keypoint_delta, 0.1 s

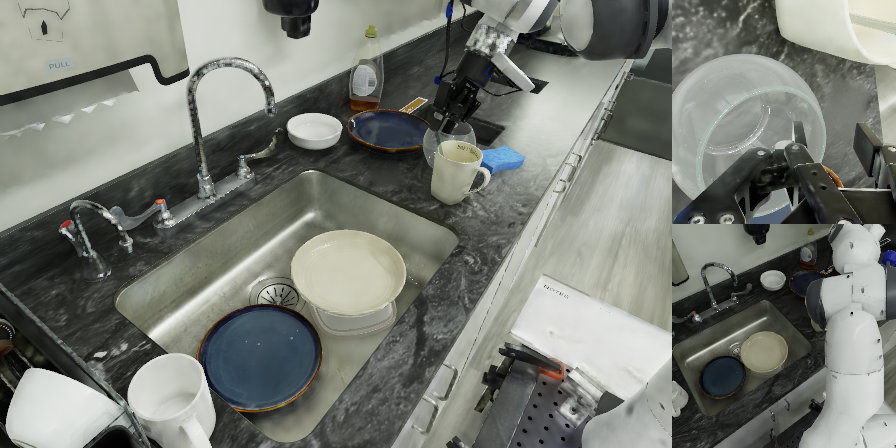R 255 436 866, -40 86 -30, -73 -50 -47, 40. Camera 542, 3 64 77, 100 -5 0

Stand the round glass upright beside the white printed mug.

R495516496503503508497501502
